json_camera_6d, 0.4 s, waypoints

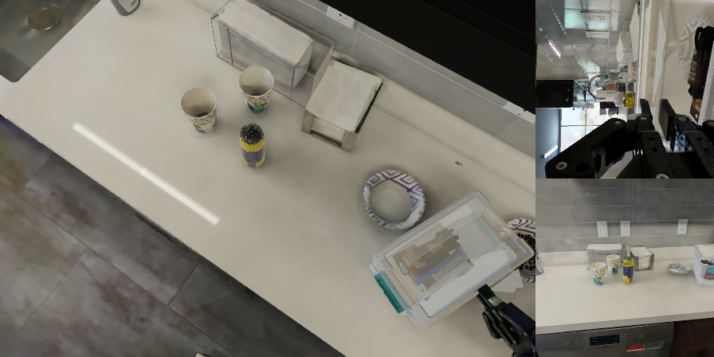R 408 217 751, -50 -79 36, 4 40 92, 15. Camera 959, 1 -33 -94
{"arm": {"position": [0.408, 0.217, 0.751], "rotation": [0.864, -0.476, 0.166, 0.042, 0.395, 0.918], "gripper": 0.015}}

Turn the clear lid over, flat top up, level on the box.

{"arm": {"position": [0.408, 0.220, 0.760], "rotation": [0.865, -0.473, 0.169, 0.036, 0.395, 0.918], "gripper": 0.000}}
